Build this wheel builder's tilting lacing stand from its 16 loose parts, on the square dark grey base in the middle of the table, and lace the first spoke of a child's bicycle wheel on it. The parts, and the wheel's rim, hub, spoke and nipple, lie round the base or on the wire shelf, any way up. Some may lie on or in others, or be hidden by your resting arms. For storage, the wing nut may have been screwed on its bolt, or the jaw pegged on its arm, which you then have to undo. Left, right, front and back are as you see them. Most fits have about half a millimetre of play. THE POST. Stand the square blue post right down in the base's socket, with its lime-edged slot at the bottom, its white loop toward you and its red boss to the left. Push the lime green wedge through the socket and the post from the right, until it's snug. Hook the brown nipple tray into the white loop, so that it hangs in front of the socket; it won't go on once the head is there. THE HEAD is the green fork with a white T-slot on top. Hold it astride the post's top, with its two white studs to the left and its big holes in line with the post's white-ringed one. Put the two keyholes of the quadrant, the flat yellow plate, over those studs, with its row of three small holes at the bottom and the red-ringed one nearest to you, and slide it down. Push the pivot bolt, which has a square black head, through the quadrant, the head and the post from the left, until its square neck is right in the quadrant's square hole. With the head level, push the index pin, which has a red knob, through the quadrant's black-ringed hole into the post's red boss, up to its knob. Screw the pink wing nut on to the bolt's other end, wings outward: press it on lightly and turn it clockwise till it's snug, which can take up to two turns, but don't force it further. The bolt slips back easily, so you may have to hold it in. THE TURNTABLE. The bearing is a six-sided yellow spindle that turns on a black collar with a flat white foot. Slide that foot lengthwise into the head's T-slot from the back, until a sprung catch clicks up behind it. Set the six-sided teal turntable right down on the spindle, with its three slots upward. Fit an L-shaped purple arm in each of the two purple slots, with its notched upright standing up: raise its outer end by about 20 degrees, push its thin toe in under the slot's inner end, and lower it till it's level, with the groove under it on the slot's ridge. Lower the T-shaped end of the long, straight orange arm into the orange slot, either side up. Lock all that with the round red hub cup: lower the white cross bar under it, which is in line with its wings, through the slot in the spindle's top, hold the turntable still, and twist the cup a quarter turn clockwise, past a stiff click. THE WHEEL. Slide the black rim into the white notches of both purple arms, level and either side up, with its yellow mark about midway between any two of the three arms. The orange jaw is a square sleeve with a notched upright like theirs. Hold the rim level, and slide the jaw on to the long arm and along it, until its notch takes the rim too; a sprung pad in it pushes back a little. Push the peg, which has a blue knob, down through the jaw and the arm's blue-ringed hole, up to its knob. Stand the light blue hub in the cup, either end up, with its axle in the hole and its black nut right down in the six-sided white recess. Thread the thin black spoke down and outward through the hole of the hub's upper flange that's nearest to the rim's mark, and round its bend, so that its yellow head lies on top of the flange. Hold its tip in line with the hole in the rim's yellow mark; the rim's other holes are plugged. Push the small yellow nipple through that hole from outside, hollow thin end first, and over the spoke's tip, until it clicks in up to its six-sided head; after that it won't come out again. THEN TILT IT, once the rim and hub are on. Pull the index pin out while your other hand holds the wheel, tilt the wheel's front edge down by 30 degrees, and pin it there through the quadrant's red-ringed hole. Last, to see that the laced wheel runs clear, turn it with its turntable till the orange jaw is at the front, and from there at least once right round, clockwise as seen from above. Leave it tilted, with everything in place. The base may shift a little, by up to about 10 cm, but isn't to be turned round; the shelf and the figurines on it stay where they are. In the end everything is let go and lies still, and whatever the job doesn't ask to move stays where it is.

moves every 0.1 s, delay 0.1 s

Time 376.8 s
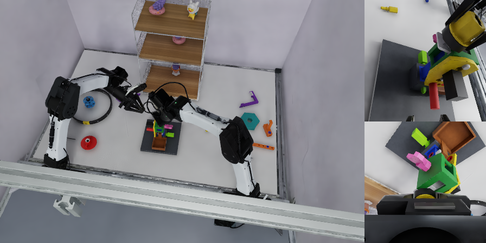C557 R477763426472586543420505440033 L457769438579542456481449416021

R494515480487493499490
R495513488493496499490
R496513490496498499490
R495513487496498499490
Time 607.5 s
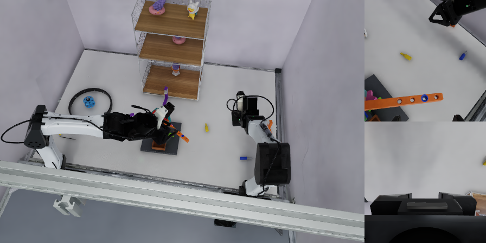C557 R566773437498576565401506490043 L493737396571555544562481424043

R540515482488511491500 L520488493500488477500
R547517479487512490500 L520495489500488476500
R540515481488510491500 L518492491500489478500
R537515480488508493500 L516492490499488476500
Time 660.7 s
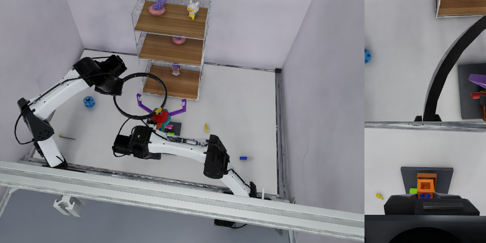C557 R471757384509588546401504512022 L434731438505588547598504482009

L533490502512493493492
L527490504511494493492
L520488506510494493492
L518487507510495493492
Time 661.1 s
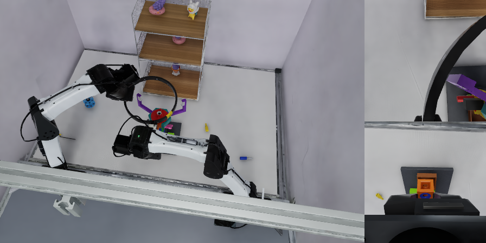C557 R471757384509588546401504512022 L443734435505586550599504484009

L517488507509496494492
L517487506509497494492
L514485507509498494492
L513484508509498495492
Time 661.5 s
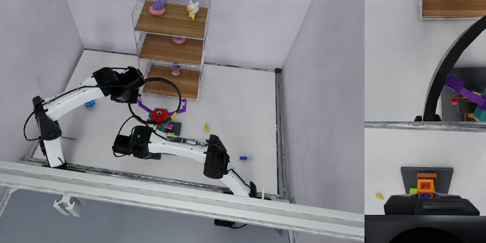C557 R471757384509588546401504512022 L448737434505586551599504485009

L512484508508498495492
L513485507508498495492
L512485507508497495492
L509483508508497495492
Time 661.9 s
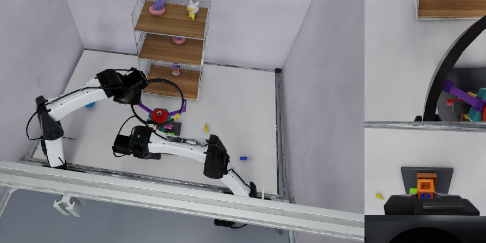C557 R471757384509588546401504512022 L450738434505585552599504485009

L507481509508497494492
L504481509508498494492
L503481509508498495492
L503481509508498495492
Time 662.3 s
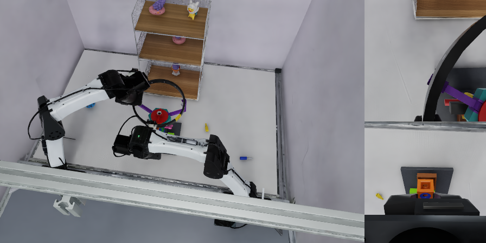C557 R471757384509588546401504512022 L451738434505585552599503485009

L502481509507498495492
L502482508507498495492
L502484505505499496492
L500489503503499497492
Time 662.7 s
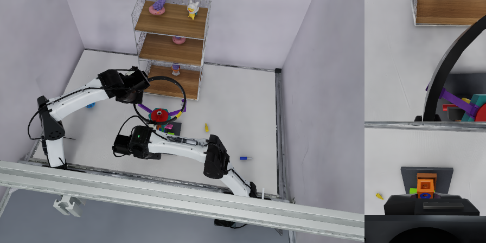C557 R471757384509588546401504512022 L452736435506583556599502486009

L499492501
L499496499
L499497499
L499497499
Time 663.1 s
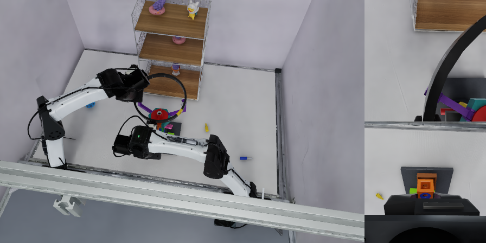C557 R471757384509588546401504512022 L452734436507581558599501487009

L499497499
L498499499
L498500499
hold
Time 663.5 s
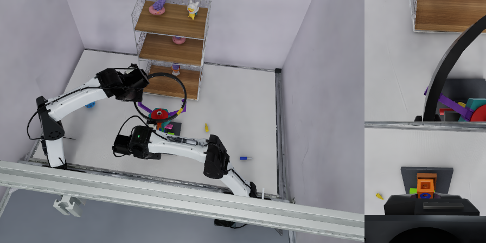C557 R471757384509588546401504512022 L452733436508581558599500487009

L499502499
L500503499
L500503499
L500503499
L500503499
L500503499
L500503499
L500503499
L499508492499499500492
L499513485499498499492
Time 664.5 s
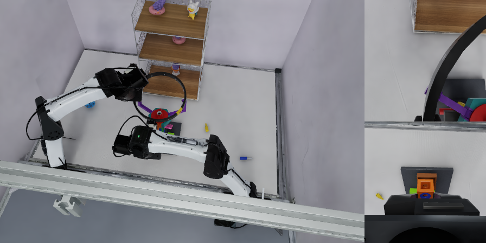C557 R471757384509588546401504512022 L452733436508581558599499487009

L496517477498498500492
L496516473
L496510474498499499492
L496508477498499499492
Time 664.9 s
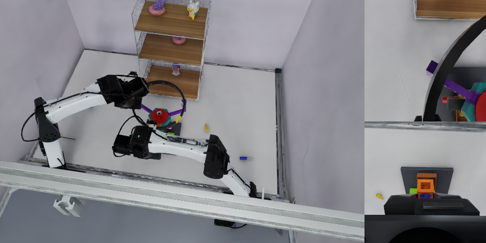C557 R471757384509588546401504512022 L451738429506583555599502487009

L496505482
L494510483495499501492
L494511485493500502492
L494511487492501503492
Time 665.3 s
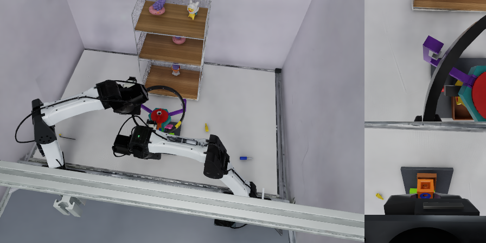C557 R471757384509588546401504512022 L451739424507584554599499487009

L495510489493501503492
L495511490491501503492
L496513492489501503492
L497512493489501503492
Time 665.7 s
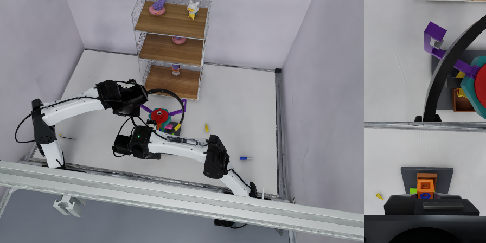C557 R471757384509588546401504512022 L450741421507587549599500486009

L499512497489500503492
L500513502489500503492
L501513503490500504492
L500514502492501504492
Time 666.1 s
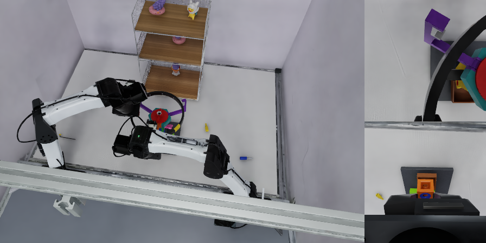C557 R471757384509588546401504512022 L450742420507591542599498488009

L500511499494502504492
L499509498496502504492
L499508499497502504492
L499507500497502504492
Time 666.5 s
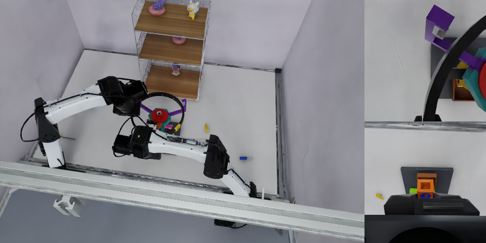C557 R471757384509588546401504512022 L450743420506592538599498488009

L500507500498502503492
L500505501
L499502501
hold
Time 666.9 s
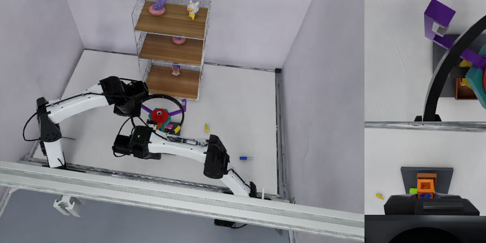C557 R471757384509588546401504512022 L450745420504593536599500486009

hold
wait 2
L501500503
L501499506501500499492
L502498509
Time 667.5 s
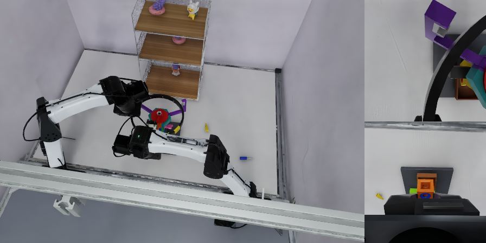C557 R471757384509588546401504512022 L450745421504593536599501486009

L502498511
L505498512501500497492
L506498513502500497492
L508500511502500496492
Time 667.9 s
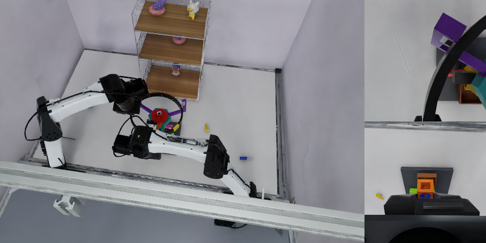C557 R471757384509588546401504512022 L448745423503593536599502487009

L510501508502500496492
L509503507502501496492
L508505505501501497492
L506506506
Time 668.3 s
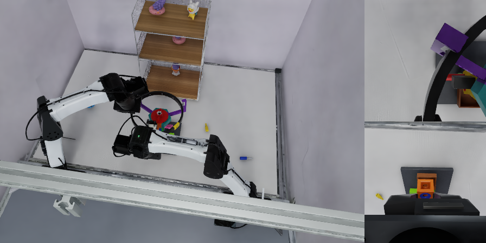C557 R471757384509588546401504512022 L449745425504593536599501487009

L504506506
L504504507
L504502508
L505502506
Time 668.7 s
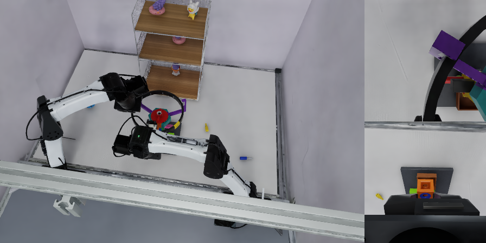C557 R471757384509588546401504512022 L449746426505593536599500486009

L505502506
L505501505
L505501505
L505501505
L505501505
L505501504
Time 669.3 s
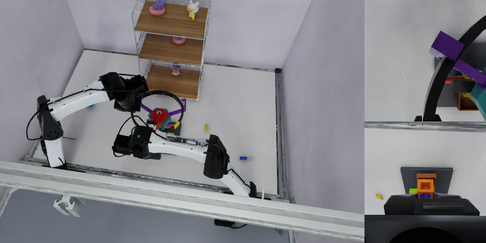C557 R471757384509588546401504512022 L449746427505593536599500486009

L505501504
L503501502
hold
hold
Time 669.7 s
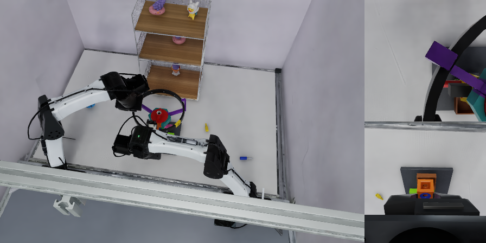C557 R471757384509588546401504512022 L450746428506593537599499486009

hold
R500500506500499500490 L499500497498500501492
R500500511 L498500496496500502492
R501500514 L498499496495500502492
R501500519 L497498496494500502492
R501500521 L497498497494500501492
R501500519 L498498497494500501492
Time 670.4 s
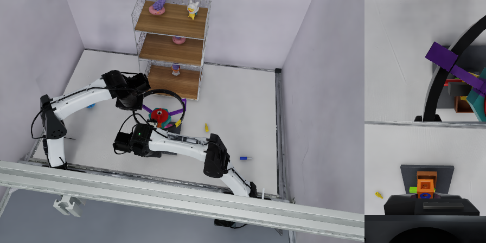C557 R471757387509588546401504512022 L451746428505594535599500486009

R500500516 L498498497495500501492
R500500514 L498498497497500500492
R500500513 L498499498
R500500512 L498499498
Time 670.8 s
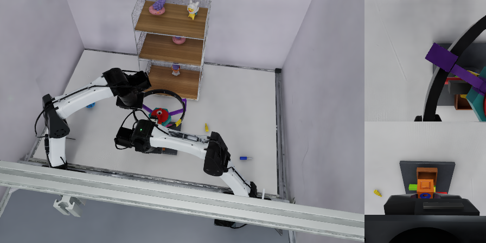C557 R472757391509588546401504512022 L451745428504595532599500486009

R500500513 L498499498
R500500513 L498499498
R500500513 L498499497
R500500511 L498499497
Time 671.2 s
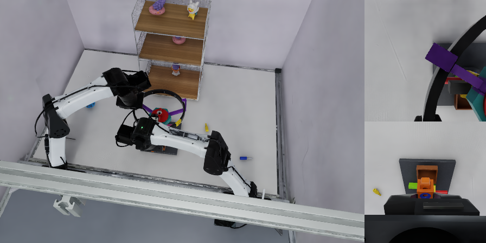C557 R472757392509588546401504511022 L451746428504595532599500486009

R500500509 L498499498
R499500507 L498499498
R499500507 L499499497
R499500506 L499499498
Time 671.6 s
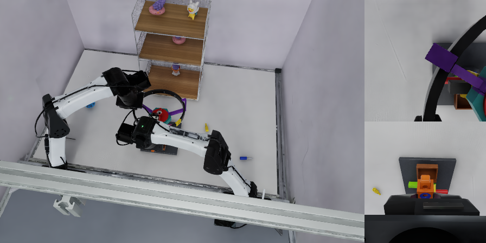C557 R472757393509589546401504511022 L451746428504595531599500487009

R499500506 L498499498
R499500506 L498499498
R499500504 L498499498
R500500504 L499499498
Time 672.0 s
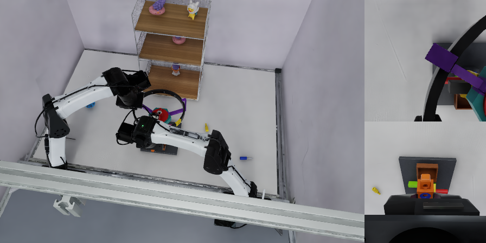C557 R472757394509589546401504511022 L451746429504595531599500487009

R500500504 L499499498
R500500504 L499499498
R500501503 L499499498
R500500503 L499499498
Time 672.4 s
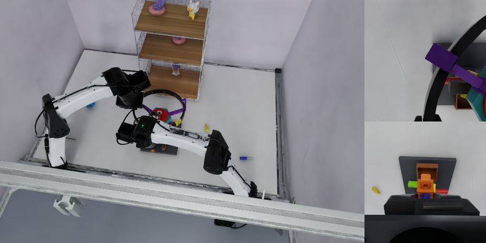C557 R472757394509589546401505510022 L451746429504595531599500487009

R500500503 L499499498
R500500503 L499499498
R500500503 L499499498
R500500503 L499499498
R500500503 L499499498
R500500503 L499499498
R500500503 L499499499
R500500503 L499499499
R500500503
R500500503
R500500503
R500500503
R500500502 L500499500501500499492
R500499501 L501499501503499499492
L501499501503499499492
L501500502504499499492
L501500502504500499492
L501500502505500500492
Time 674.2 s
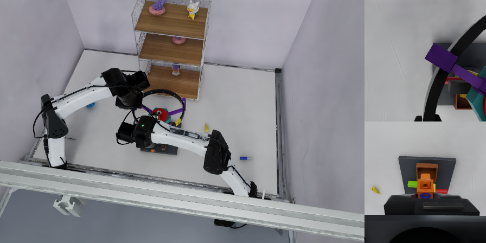C557 R472757394509589546401504510022 L450746428505595532599499487009

L502500502505500500492
L502500503506500500492
L502500503506500500492
L503500505507500500492
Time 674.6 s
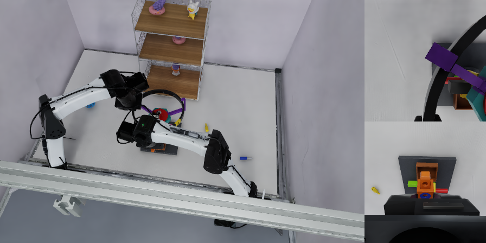C557 R472758395509589545401504511022 L450746428506594533599498488009

R500499500 L502501504507500501492
L502502504506500501492
R500499502 L502502504505500501492
R500499504 L502502504505501502492
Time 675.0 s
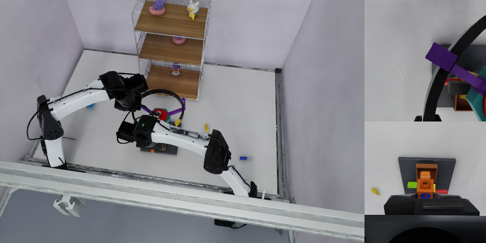C557 R472758394508589545401504511022 L450746427507593535599497488009

R500499505 L502502505505501502492
R501499507 L502502505505501502492
R501498507 L502502505505501502492
R501498506 L502502505504501502492
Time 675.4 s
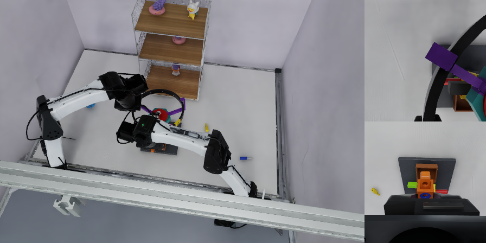C557 R472758394508589545401504511022 L450746427507593536599497488009

R501498506 L502502505504501502492
R500498507 L502502504503501502492
R500498507 L502502504
R500498506 L501502504
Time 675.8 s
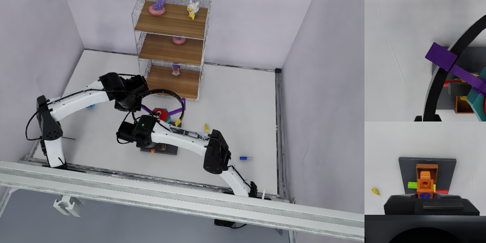C557 R472758394509589544401504511022 L450746427506592538599498488009

R500498506 L501502504
R500498506 L501503503
R500498505 L501503503
R500498505 L501503502
R500498505 L500503502
R500498505 L500503502
R500498504 L500503502
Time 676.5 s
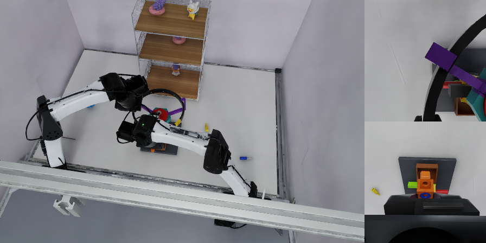C557 R472758395509589544401504511022 L450746428506592539599499487009

R500498504 L500503501
R500498504 L500502501
R500498504 L500502501
R500498504 L500502500498499500492
R500498504 L499501500497499501492
R500498504
R500498503
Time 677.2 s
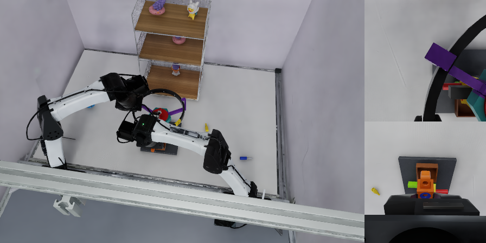C557 R473758395509589544401504511022 L451746429506592539599500486009

R500498503 L499501498
R500498502 L499501498
R499498502 L499501498
R499498502 L499501498
R499498502 L499500498
R500498502 L498500498
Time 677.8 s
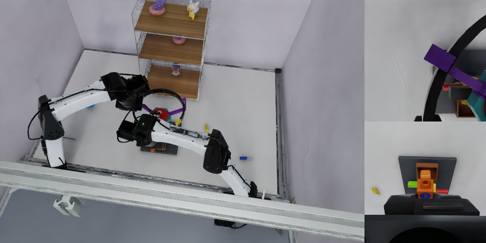C557 R473758395509589544401504511022 L451746429506592539599500486009

R500498502 L498500497497499499514
R500498502 L498501497497499499514
R500499500 L499500497497499499513
R500501498500500500490 L499499495497498498500
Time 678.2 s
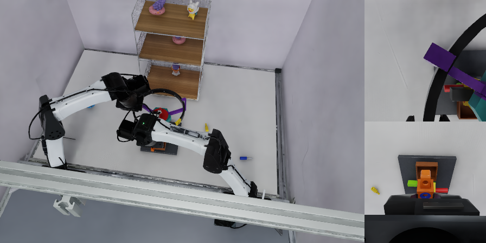C557 R472757396508589545401504511022 L451747429505592540599501485021

R500501498500500500514 L499498494497498498500
R500501499500500500514 L499497495497499498500
R500501498500500500513 L499497495497499498500
R500503493 L499497495498499498500
